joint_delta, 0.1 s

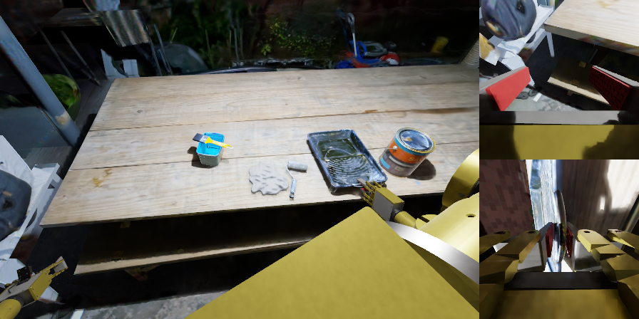R joints -110 97 -28 73 -76 45 -22, 292 -753 46, 86 -31 -40, -38 14 -91, 15. L joints -79 -90 106 -100 21 45 -22, 560 425 53, 73 2 -68, 0 -100 -3, 83. Torso joints 294. Base. Head -30 48. Camera 54 -33 858, 57 -31 -76, -48 -88 0

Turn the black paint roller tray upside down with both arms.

R500500500500500500500485 B500500500 E501500
